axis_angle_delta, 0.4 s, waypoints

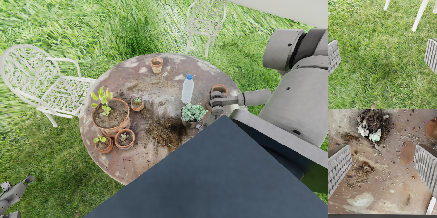R 218 -442 75, 5 -3 -100, 19 -98 4, 64. L 602 455 41, 73 2 -68, 2 -100 -1, 81. Base. Head -36 54. Camera 47 -36 921, 45 -35 -82, -59 -81 1

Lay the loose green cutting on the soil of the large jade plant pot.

right position: 2.1 2.6 0.0; rotation: -0.07 -0.02 1.00 18.3; gripper: 6.6
left position: 0.0 0.0 0.0
base: 0.0 0.0 0.0
head: 0.1 -0.1
